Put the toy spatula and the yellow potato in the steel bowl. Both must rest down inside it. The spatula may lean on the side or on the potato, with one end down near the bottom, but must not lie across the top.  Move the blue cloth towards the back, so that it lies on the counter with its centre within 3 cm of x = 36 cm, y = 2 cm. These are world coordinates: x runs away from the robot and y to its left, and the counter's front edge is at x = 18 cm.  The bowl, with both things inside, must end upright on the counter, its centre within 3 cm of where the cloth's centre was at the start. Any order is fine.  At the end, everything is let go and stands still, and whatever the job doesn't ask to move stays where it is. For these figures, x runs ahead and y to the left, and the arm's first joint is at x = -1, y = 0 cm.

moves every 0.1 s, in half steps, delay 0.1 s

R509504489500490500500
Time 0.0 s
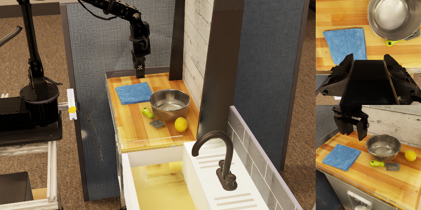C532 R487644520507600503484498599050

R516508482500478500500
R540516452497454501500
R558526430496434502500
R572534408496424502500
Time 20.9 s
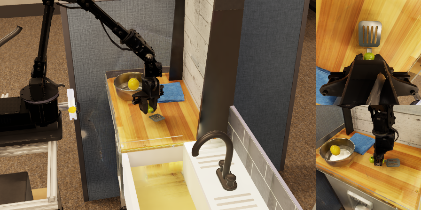C532 R494662504501600501579499561018

R459464585515406491490
R451488590516400493490
R451494587517402492490
R452496585515404491490
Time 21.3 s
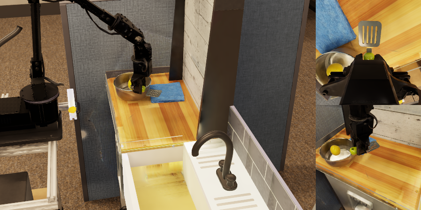C532 R486656519501599512526488596018

R454496582515406491490
R464496565511430493490
R473496544508456495490
R485496524504478498490
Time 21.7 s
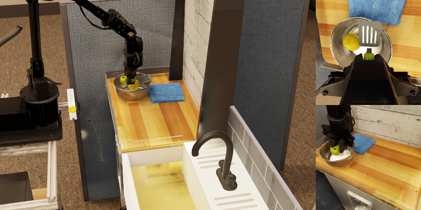C532 R479656531497598520472480594018

R492498514503492499490
R495498508
R496496507
R496496507
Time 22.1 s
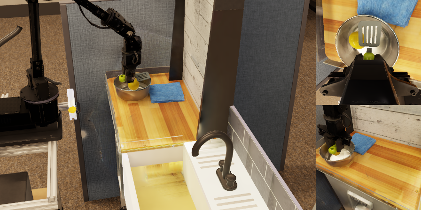C532 R478656533496598521467479592018

R496496507
R497498505
R498498503
hold
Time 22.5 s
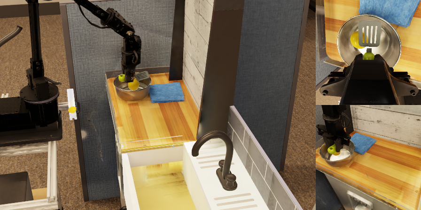C532 R478656534496598522466478591018

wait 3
R497502508503508499490
R495502516507518497490
R494518525512526496490
R492532528512530496490
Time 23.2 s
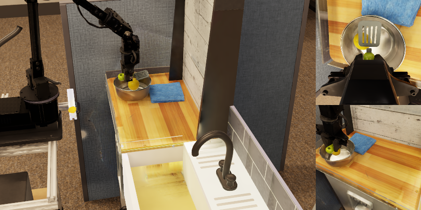C532 R478656536500597526471475593018

R490538515504518500490
R492538505
R497526498498502503514
R498514496499502502513
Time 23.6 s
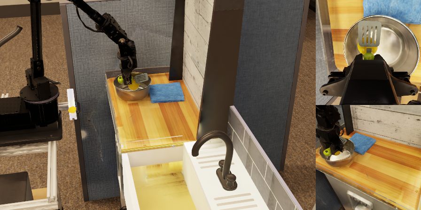C532 R477661539505595530481471594019

R500506500500500500510
R499506497
R501504498
R501504498
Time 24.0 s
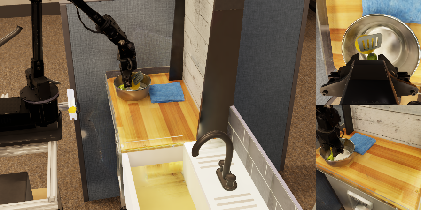C532 R477662539505595531481471594030

R501504498
hold
hold
hold
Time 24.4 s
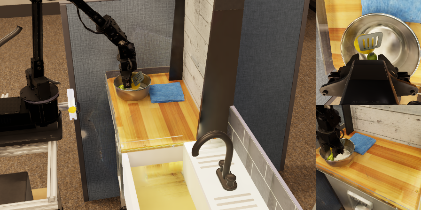C532 R477662539505595530481471594030

hold
R500482493
R501464487
R542456470489504503500
R587454451476508504500
R628478443469512504500
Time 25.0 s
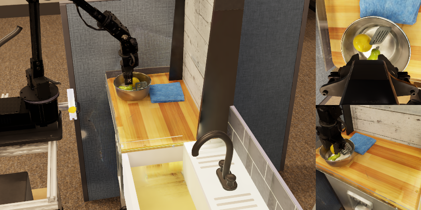C532 R481656536503597525480476595030

R638508442465514507500
R615542452470514507500
R586562460477512507500
R540564473486506508500
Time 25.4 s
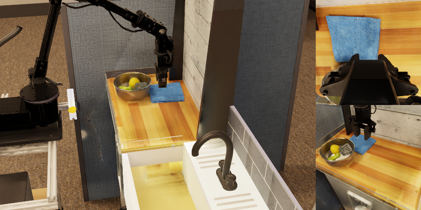C532 R505658527504600505486496599030

R512556484494504506500
R501530491
R501510494
R501500494
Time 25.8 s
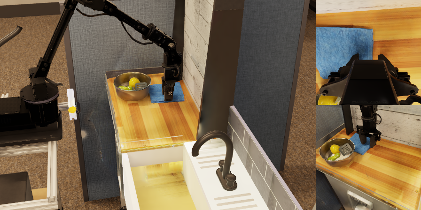C532 R508667525500600501487499599030

R503498495
R503498495
R503498495
R501500494
R501500494
hold
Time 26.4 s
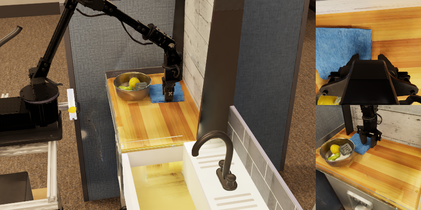C532 R508667525500600500488500599030

hold
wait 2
R500508500
R500518500
R498516499500500500470
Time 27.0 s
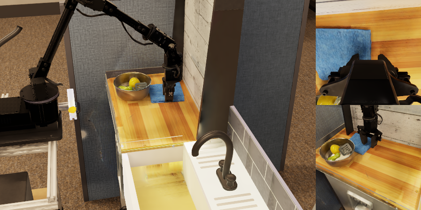C532 R508667525500600500488500599030

R498508499499500502470
R498502499499500502483
R498504499499500502492
R496504500500500500492
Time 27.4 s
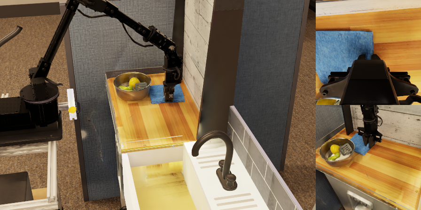C532 R508669525500600500488500599009

R497502501500500500492
R500490500
R504476500
R515478469500504500492
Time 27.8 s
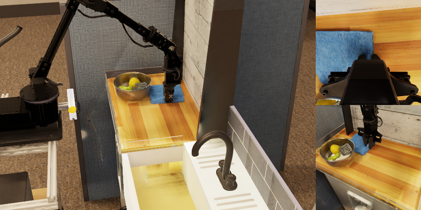C532 R508669524500600500489500599009

R521486436500508500492
R523488413501508498492
R519488408
R512494432
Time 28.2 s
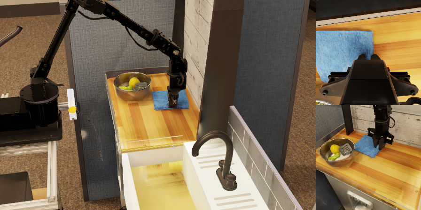C532 R512667513500600500493500600009

R505500454
R502498482500498500514
R498498496500498500514
R499498502500496500511
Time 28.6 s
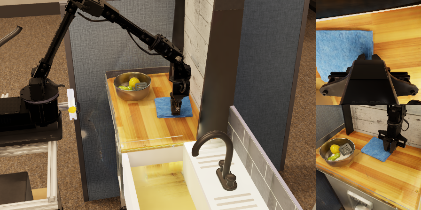C532 R513667505500600500494500600015

hold
hold
hold
hold
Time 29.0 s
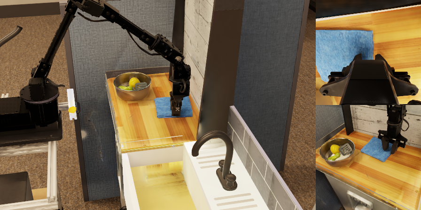C532 R513667505500600500494500600021

hold
hold
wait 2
R499482502
R499466502
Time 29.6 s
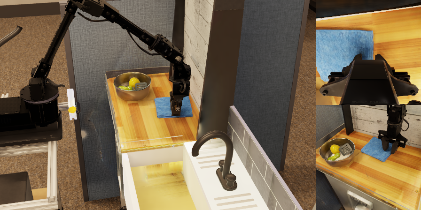C532 R513667505500600500493500600021

R485426509
R472398515
R453390527502500497529
R432402540502500497529
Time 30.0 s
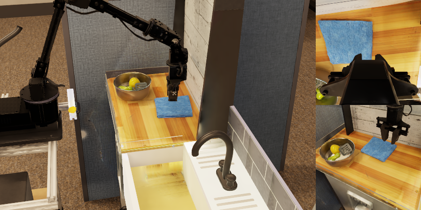C532 R509652505500600500493500600027

R439432537500500500517
R459454528
R479480515
R490494508
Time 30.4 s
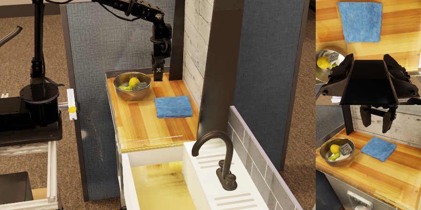C532 R500640511501600500492500600049

R495500504
R495500504
R495500504
R495500504
R498500503
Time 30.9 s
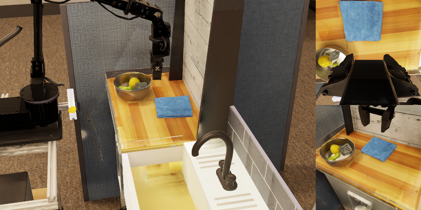C532 R499640511501600500492500600049

hold
hold
hold
hold
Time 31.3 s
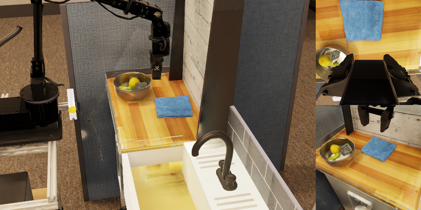C532 R499640511500600500492500600049

hold
hold
hold
hold
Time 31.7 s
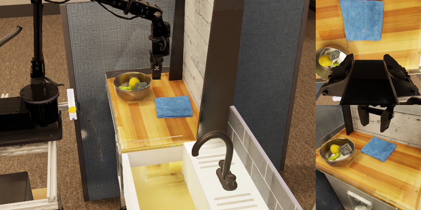C532 R499640511500600500492500600049

hold
hold
hold
hold
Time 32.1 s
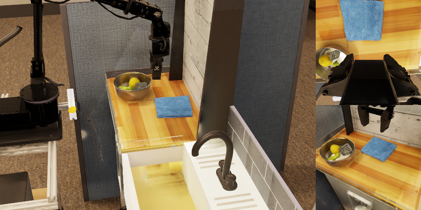C532 R499640511500600500492500600049

done
